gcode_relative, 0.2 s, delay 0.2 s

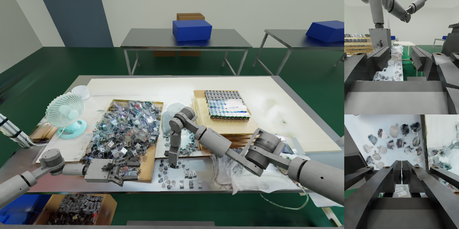R 493 -16 66, 1 0 -100, 97 -24 1, 1. L 392 154 210, -1 -100 -1, -100 1 0, 46. Base. Camera 105 2 851, 71 0 -71, 0 -100 1

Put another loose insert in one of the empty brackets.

T1 G91 G1 X-8.7 Y-4.6 Z1.2 A0.0 B-0.1 C-8.2 S0.0
T2 G91 G1 X0.0 Y0.0 Z0.0 A0.0 B0.0 C0.0 S46.9
